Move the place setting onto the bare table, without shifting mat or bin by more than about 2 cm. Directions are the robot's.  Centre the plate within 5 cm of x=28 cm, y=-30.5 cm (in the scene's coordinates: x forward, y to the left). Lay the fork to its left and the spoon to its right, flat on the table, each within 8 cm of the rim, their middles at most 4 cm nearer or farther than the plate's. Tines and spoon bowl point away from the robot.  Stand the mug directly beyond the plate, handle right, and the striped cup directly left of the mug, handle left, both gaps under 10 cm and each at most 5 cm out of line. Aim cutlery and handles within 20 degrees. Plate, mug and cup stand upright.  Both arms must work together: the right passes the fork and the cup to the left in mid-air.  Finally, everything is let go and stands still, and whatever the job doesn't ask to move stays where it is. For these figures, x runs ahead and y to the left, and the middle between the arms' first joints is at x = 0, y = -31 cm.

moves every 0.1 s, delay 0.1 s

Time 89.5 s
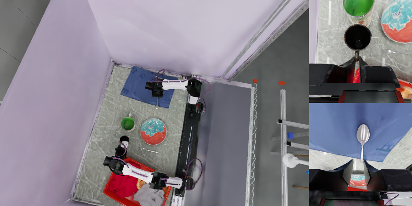C574 R505848365497599517600505492034 L441833263503564576598514484012

R507504502501501497500 L516534508501503483490
R503501501 L520530506501503484490
L521528505501503485490
L521527505501503485490
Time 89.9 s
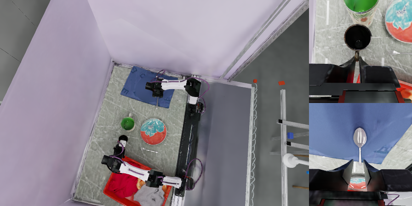C574 R507850366500598518600502491034 L439837264505565576598512483012

L521527505501502485490
L521524505501502486490
L521520505502502487490
L521519505502502487490
